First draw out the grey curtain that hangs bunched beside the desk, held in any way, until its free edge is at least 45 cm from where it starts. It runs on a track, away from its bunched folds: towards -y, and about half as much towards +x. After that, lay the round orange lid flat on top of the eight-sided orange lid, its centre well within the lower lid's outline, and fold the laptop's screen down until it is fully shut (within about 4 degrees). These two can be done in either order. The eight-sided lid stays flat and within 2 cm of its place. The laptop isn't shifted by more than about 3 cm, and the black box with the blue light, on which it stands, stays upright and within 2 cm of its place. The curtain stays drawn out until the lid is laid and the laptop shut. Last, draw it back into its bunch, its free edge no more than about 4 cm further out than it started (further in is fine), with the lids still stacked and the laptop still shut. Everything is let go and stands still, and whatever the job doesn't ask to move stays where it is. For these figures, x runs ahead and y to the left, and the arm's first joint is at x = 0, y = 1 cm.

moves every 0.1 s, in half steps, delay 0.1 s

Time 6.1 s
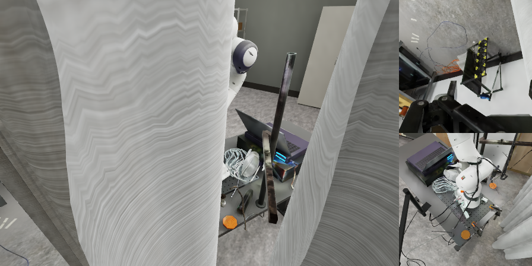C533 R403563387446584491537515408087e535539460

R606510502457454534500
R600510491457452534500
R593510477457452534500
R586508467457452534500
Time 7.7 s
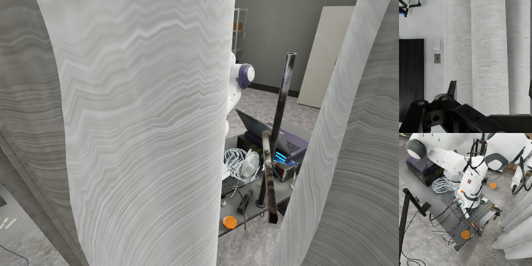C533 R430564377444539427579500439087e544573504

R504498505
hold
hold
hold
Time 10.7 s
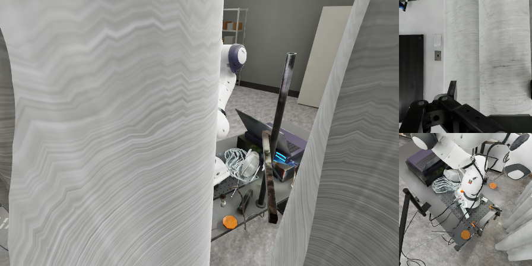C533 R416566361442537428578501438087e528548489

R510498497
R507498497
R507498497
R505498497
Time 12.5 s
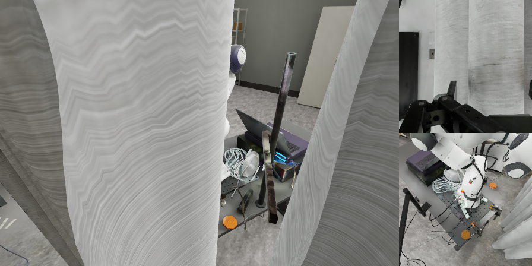C533 R419565359444537426580502440087e528549491

R481498485
R481498485
R481496485
R482498486
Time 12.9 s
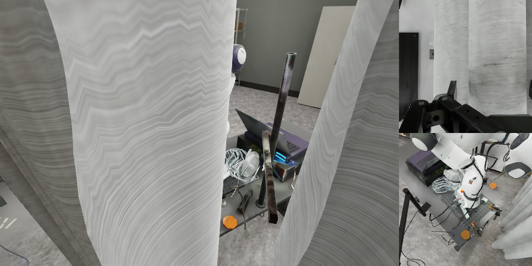C533 R418565359444537426580501440087e527549490

R486500489
R490500494
hold
hold
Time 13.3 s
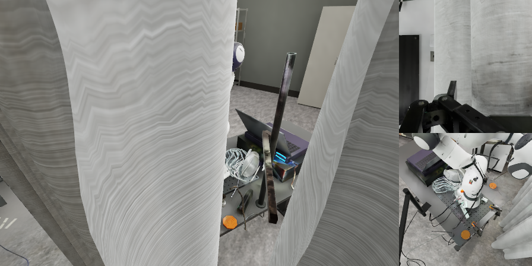C533 R416565357444538427580500439087e525546488

R504498505
R507498505
R507498505
R507498505
R507498505
R507498505
R507500505
R506502504
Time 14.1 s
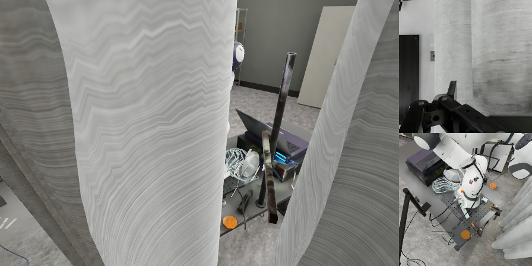C533 R416565357444538427579500439087e525546488

R506504504
R504506503
R503504501
hold
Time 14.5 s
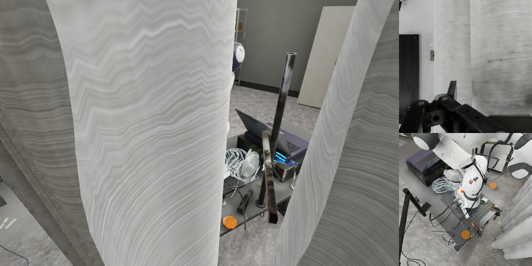C533 R416565357444538426580500439087e525547488

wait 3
R487500506
R477500513
R466498521
R458498527
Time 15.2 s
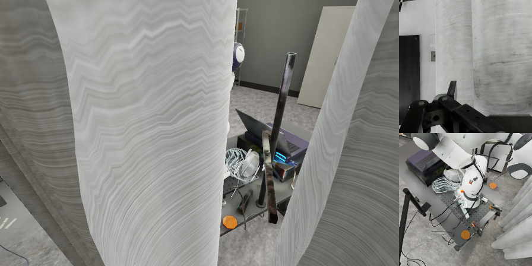C533 R416565358444538426579499439087e525547489

R440496540502502504500
R420494554504506503500
R398494574504512503500
R383492583504514505500
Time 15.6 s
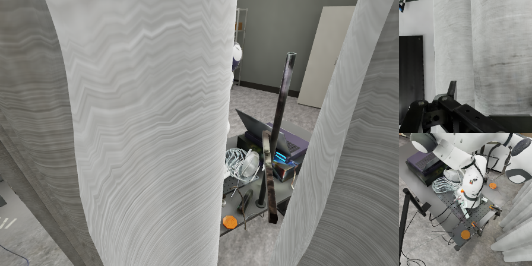C533 R409566363443537427578497438087e523547491

R373492590506516504500
R366492591506518504500
R362492591508518503500
R360492588509518505500
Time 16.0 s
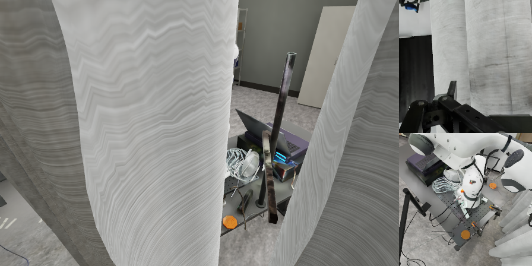C533 R397565374439536430574496433087e521548492

R358492587511518504500
R358492587511518504500
R358492587511518504500
R358492587511518504500
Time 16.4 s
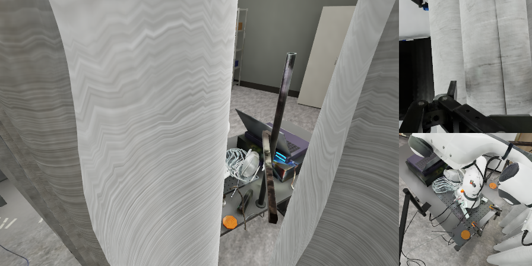C533 R380565389433536435568495427087e516546492

R358492589512518506500
R357490591513518505500
R357490591513518505500
R358490593513520505500
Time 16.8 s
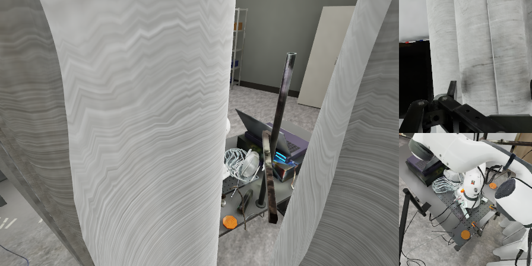C533 R363565402428536440562494422087e508545491

R360490592513518505500
R364488590513518505500
R382488577513516505500
R399488567513514505500
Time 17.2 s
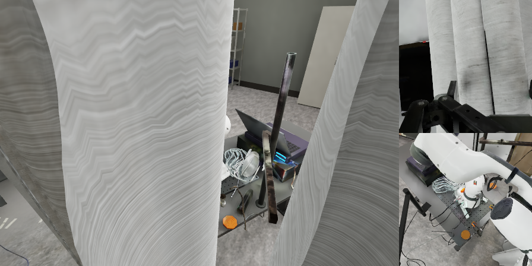C533 R347565414424536446556494417087e500544490

R430488543515510504500
R453488527515506504500
R481488529512504503500
R500488538512504503500
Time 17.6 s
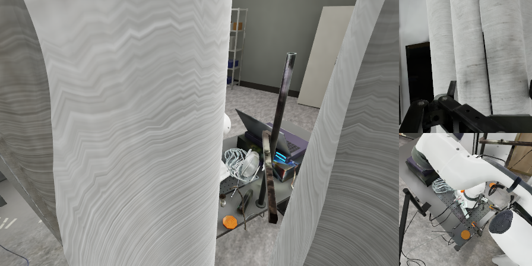C533 R339565419422536449553494415087e495544489

R523488558512504503500
R546488576512504503500
R563490585511502504500
R574494584509500505500
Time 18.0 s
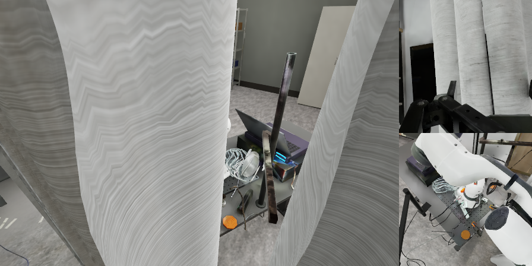C533 R342565425421538452551496414087e499544489

R572496570507496505500
R566496550507494505500
R548496526507494505500
R531496509508494503500
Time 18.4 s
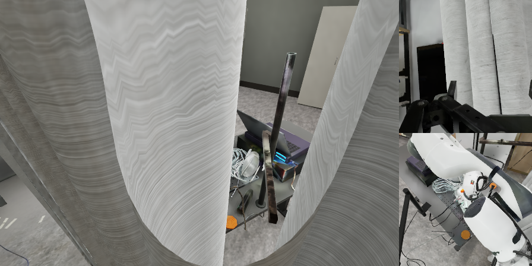C533 R350564435420537453549496413087e510547493

R516500501510496502500
R509500500510496502500
R505502502512498503500
R504502505511498504500
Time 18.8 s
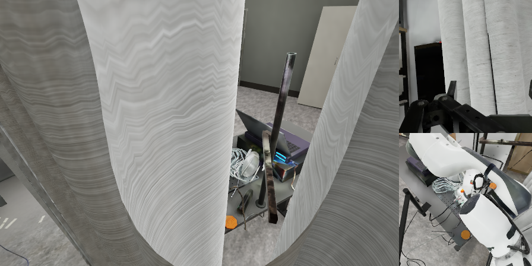C533 R352564435421536451551496414087e512548495

R504502505510498502500
R503502507507500501500
R503500505
hold
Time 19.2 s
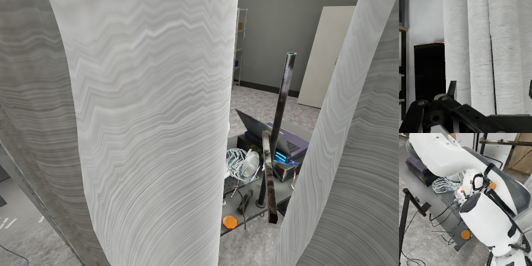C533 R353564436421538452551500414087e513548495

hold
hold
hold
hold
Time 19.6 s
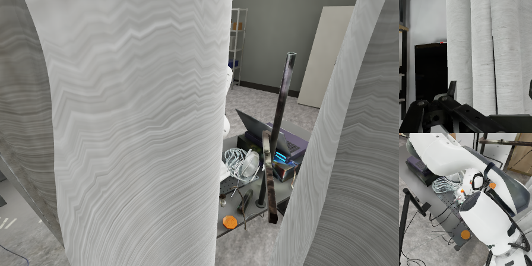C533 R353564436420538453551500414087e513548495

hold
hold
hold
hold
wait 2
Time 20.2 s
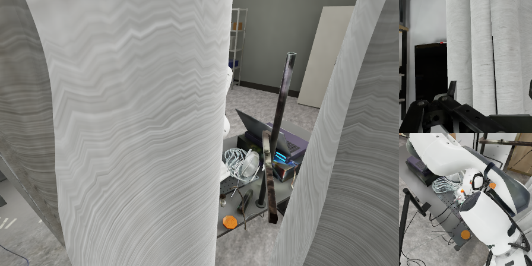C533 R353564436420538453551500414087e513548495

hold
hold
hold
hold
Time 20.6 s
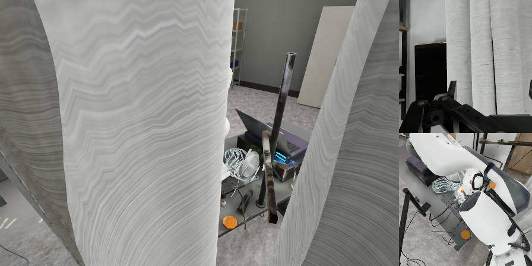C533 R353564436420538453551500414087e513548495

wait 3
R498502501e498500501
R499504503498500496500e499502503
R503510507498500492500e504504503
R509518514498500487500e507506505
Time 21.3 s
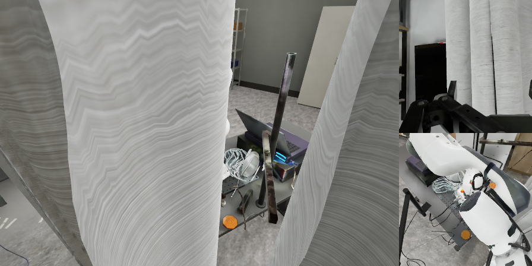C533 R353564436421538453551500414087e513548495

R515524522498500483500e513510509
R522526532498500477500e520512510
R530530539496502473500e527516514
R538532546494502470500e531522518
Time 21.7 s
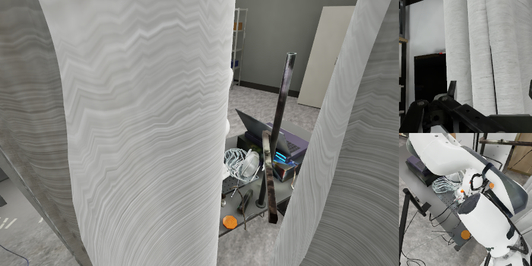C533 R355569438424545453551497414087e515548495

R549536552495502467500e538528524
R561542557493504463500e542532526
R572546565494506461500e547538528
R581550572495508458500e550540529
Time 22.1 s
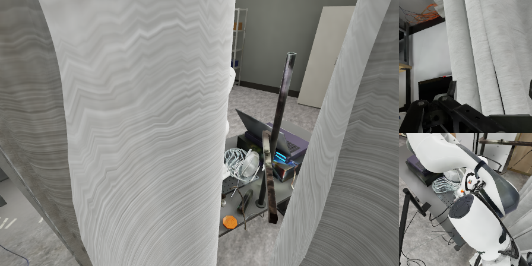C533 R360577446433559455548489413087e519550495

R590554581496510455500e552542528
R600556587497514453500e553544528
R611558595498518450500e557546526
R620560602497522448500e558548523
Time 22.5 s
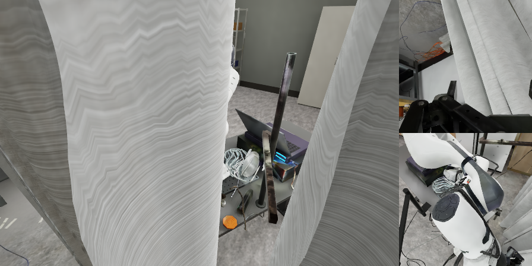C533 R372587458446575460538479410087e525553497

R632560607498526445500e559548520
R643560613500530445500e561550520
R657558617502534444500e562552517
R667554619503536443500e562554514
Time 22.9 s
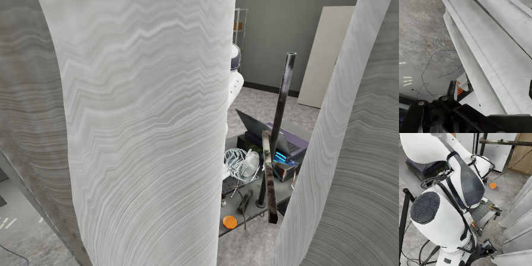C533 R392599476466589469518474405087e533557497

R677550619503540443500e562556512
R686546614506542444500e562558510
R694540611506546444500e562558508
R702534605509548445500e561560506
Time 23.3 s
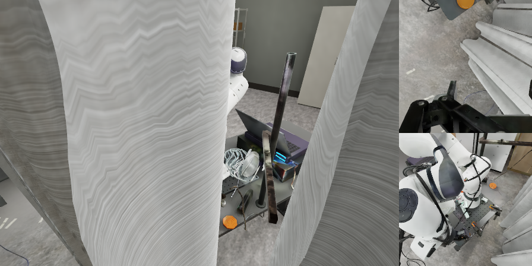C533 R419607495492597479489478403087e541562497

R707526597509548445500e559560503
R711518587509550445500e558560501
R712510575510550446500e557560499
R711504564511550448500e554560496
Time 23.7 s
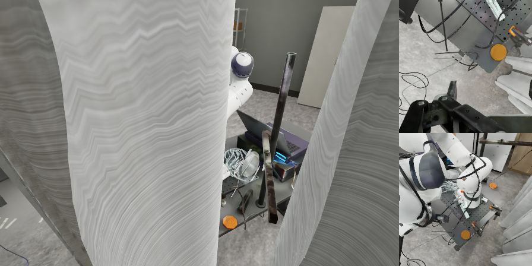C533 R451611512520597485460494409087e550567495

R706498554509550449500e553560494
R703492542510548451500e550560493
R695488530509546454500e548560493
R685484519510544455500e545558492
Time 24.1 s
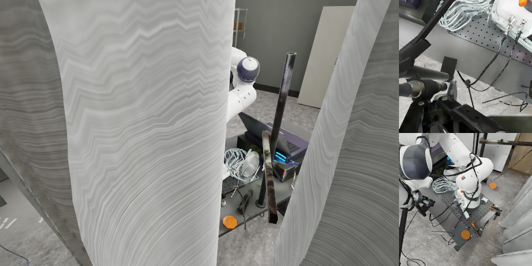C533 R484610521544588483439516423087e557573492

R674482511509542458500e540556492
R661480502509538458500e539554492
R648480497506534462500e534552492
R632480492506532466500e530550494
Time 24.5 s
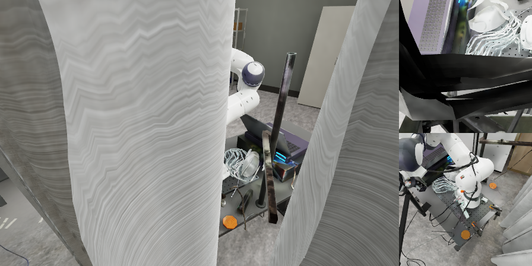C533 R511605523561576476430537439087e562577489

R616480488505528469500e527546496
R602482486505524473500e524544495
R587486487502520477500e521542497
R570490488502516481500e518538500
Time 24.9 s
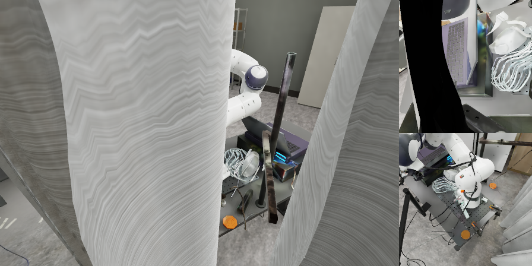C533 R528601522569566469429551451087e566581487

R551496491502510486500e514534502
R535502494501506493500e511530504
R519508498e508526507
R511510499
